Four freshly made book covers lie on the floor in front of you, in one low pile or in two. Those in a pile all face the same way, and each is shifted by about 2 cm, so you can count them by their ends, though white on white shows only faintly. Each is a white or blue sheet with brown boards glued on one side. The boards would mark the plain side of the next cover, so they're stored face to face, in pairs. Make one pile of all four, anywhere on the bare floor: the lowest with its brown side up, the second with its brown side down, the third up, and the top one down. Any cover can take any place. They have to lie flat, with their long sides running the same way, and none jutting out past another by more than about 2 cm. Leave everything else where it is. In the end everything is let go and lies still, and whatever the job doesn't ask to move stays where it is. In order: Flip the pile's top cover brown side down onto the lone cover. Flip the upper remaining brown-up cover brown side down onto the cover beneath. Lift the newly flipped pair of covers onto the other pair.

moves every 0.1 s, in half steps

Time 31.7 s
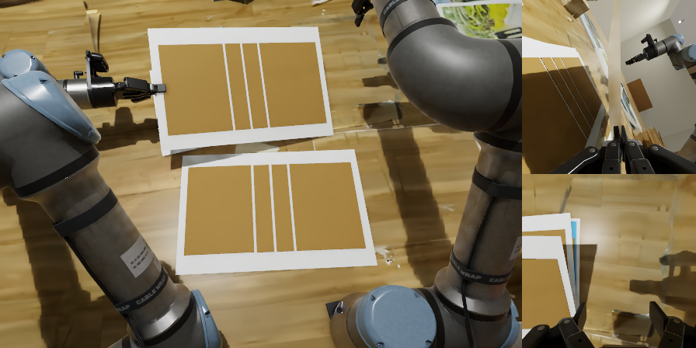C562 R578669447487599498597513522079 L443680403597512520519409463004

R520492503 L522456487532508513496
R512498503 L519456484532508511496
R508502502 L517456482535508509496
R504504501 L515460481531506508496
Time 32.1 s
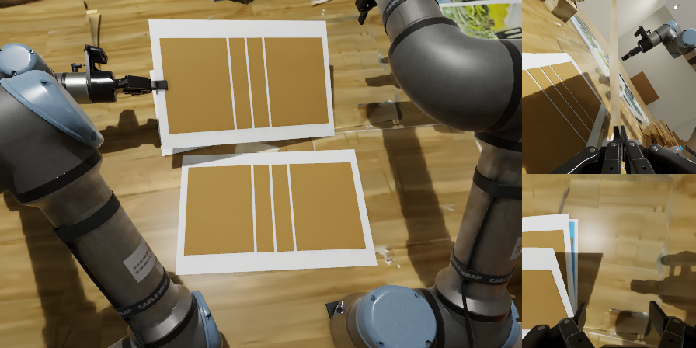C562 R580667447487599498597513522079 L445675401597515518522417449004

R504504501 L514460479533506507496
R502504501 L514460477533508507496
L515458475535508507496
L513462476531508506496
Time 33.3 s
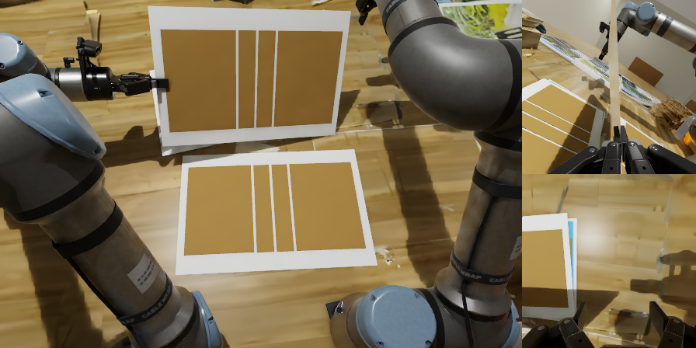C562 R581668448487599497597513522079 L449663393598515516522445420004

L509474465531506506496
L510476463533508507496
L510476461536508505496
L509478465532508504496
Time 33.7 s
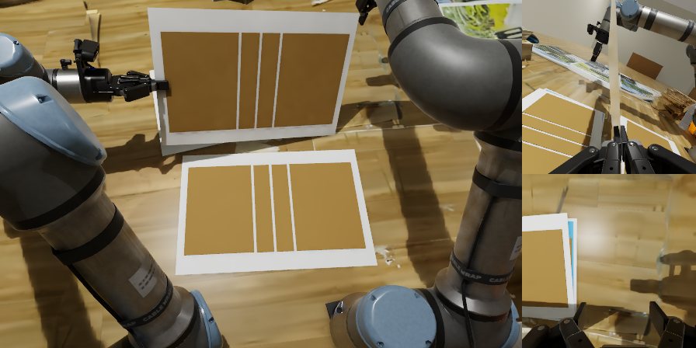C562 R581668447487599497597513522079 L451660388598515516521459411004

L510480463532508504496
L508482461534506505496
L509482457536506505496
L508484463531506506496
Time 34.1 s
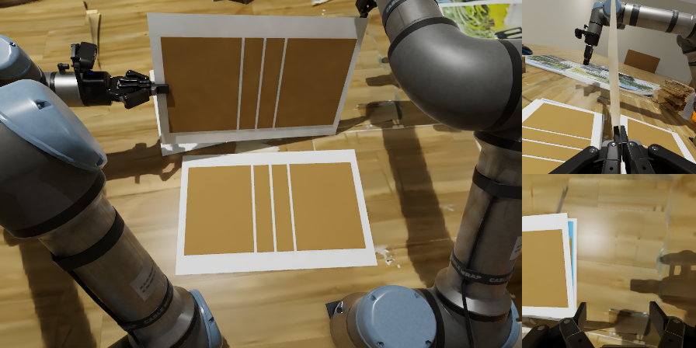C562 R581668447487599497597513522079 L452658383598515515519472406004

L508486461531506506496
L507488458534508505496
L508490456536508505496
L507492460532506504496
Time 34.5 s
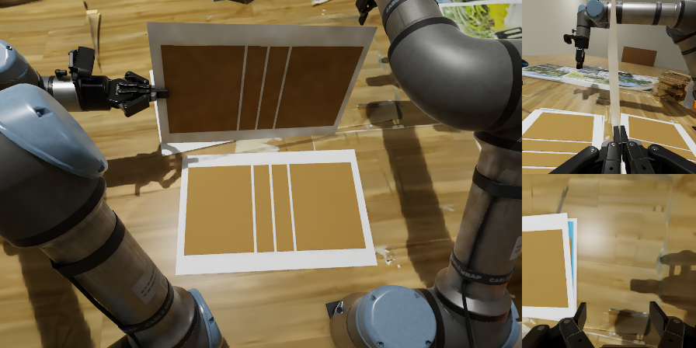C562 R581668447487599497597513522079 L453657379598515514516485402004

L507492458532506504496
L507494458534506505496
L506496454536508505496
L505498460530506504496
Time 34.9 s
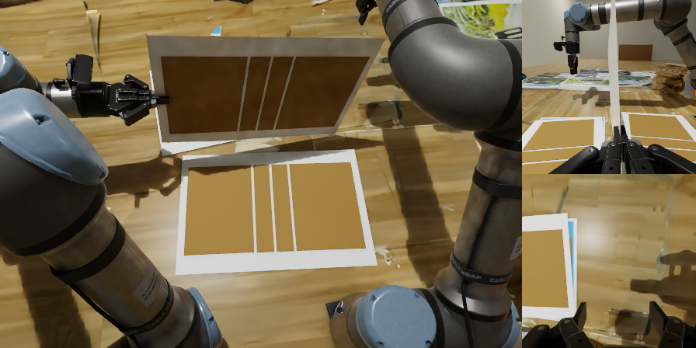C562 R581668447487599497597513522079 L454656374598515514514497401004

L505500460532508504496
L505502458534506505496
L506504456536508505496
L504504462532506504496
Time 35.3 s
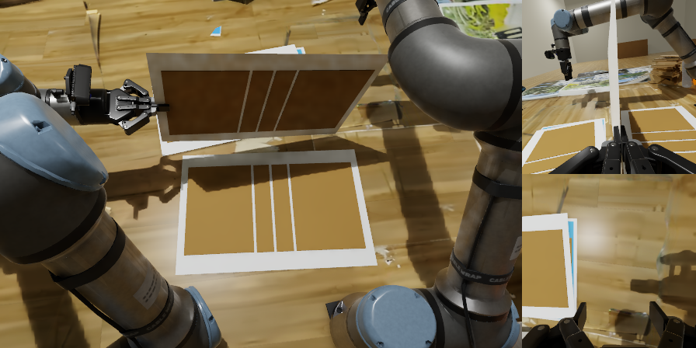C562 R581668447487599497597513522079 L454656369598515513511513401004

L503506459532506504496
L503508459534506505496
L503510457536508505496
L502510461530506504496
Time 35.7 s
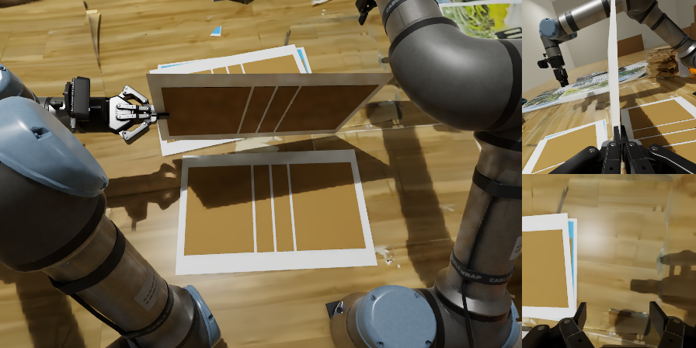C562 R581668447487599497597513522079 L455657364598515512508526404004

L502512461532508504496
L500514461532508504496
L501518459536508505496
L500516463532506504496
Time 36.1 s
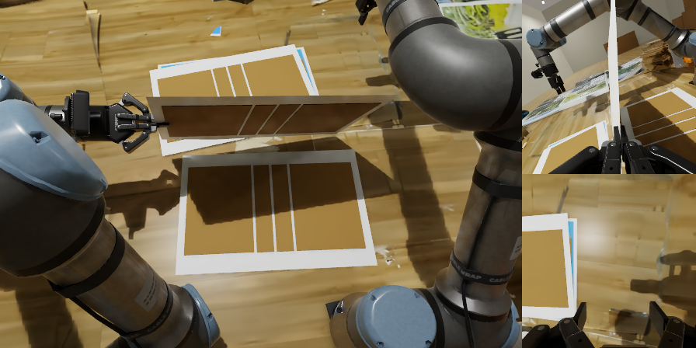C562 R581668447487599497597513522079 L455659359598515511505539408004

L500518463532506504496
L500520463534506503496
L500524463536508504496
L499522467532506503496
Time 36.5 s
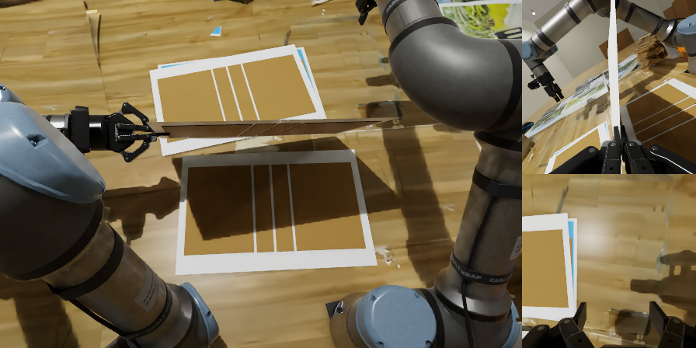C562 R581668447487599497597513522079 L455662355598515511502551414004

L499524467532506504496
L499526467532506504496
L497528466534508505496
L498526470532506504496
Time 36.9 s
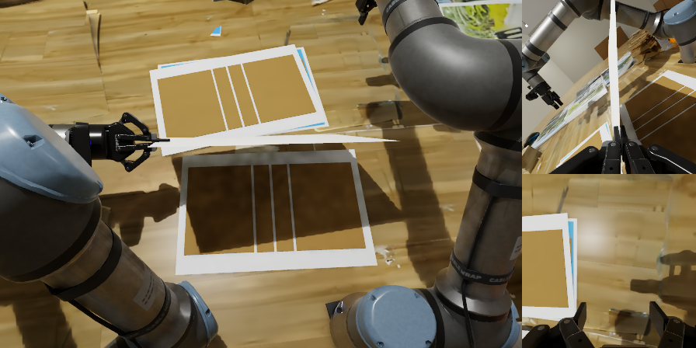C562 R581668447487599497597513522079 L455665351598515510499562422004

L496528470532508503496
L495532472532508503496
L496534470534508503496
L497534474532506503496
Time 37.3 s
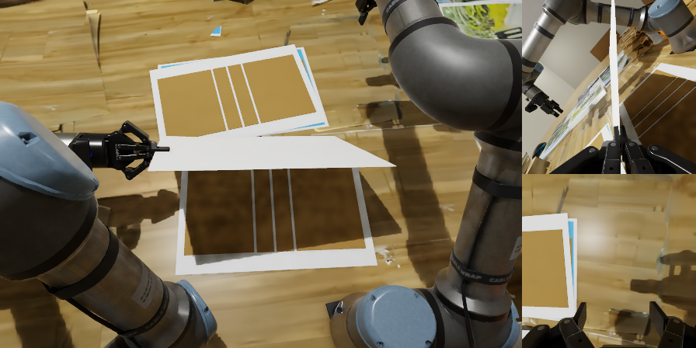C562 R581668447487599497597513522079 L454669348598515509495572431004

L495536474532506503496
L494536476532506503496
L494540476534506503496
L493536480532506503496
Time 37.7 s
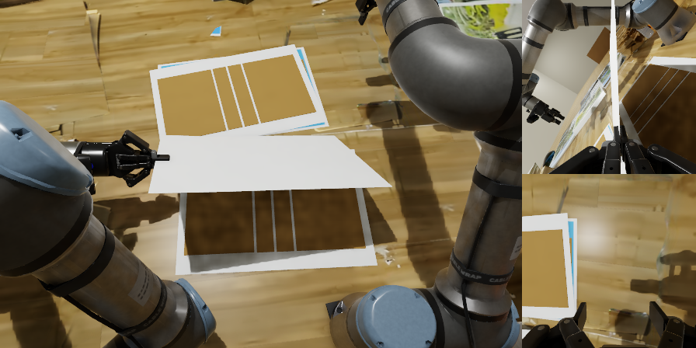C562 R581668447487599497597513522079 L453673345598515509493581442004

L491538481533506501496
L488538482532506498496
L486540482532506496496
L486538484530506496496
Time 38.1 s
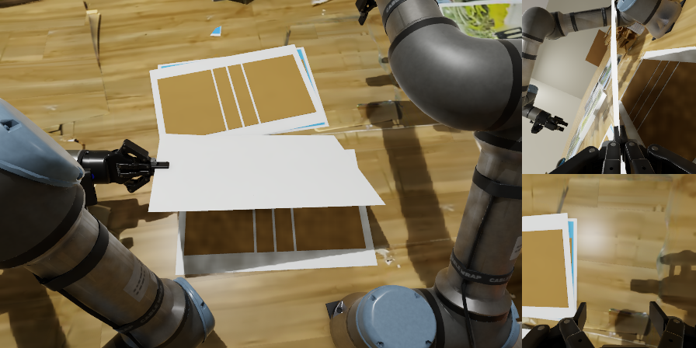C562 R581668447487599497597513522079 L452677343599514508492588453004

L485538486531506494496
L485540488533506494496
L485542488533506494496
L486540490531506494496
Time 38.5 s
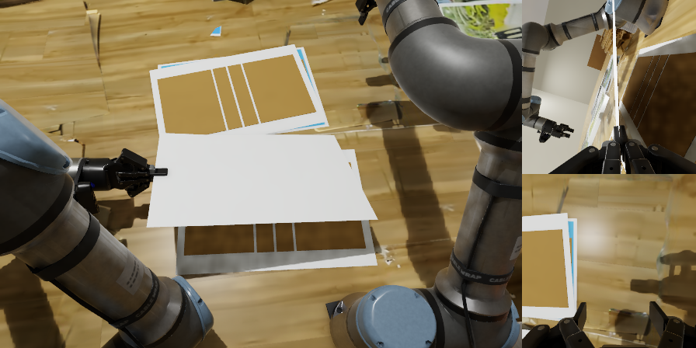C562 R581668447487599497597513522079 L451682341599510508493594466004

L492540490532504496496
L497540489532504498496
L502542486532504498496
L506542485530504498496
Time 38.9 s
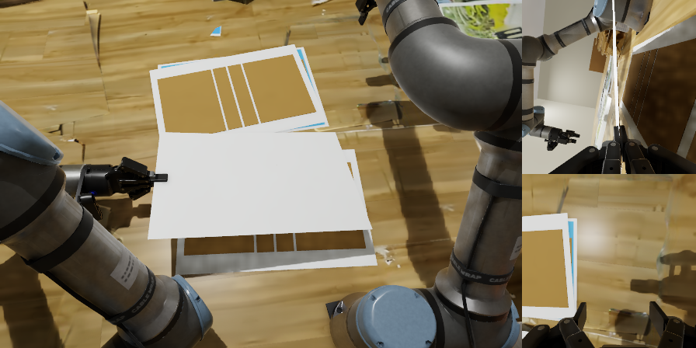C562 R581668447487599497597513522079 L450686340599508507494597477004

L511536482527504499496
L518530480523504500496
L520526479518502501496
L522520479515502500496
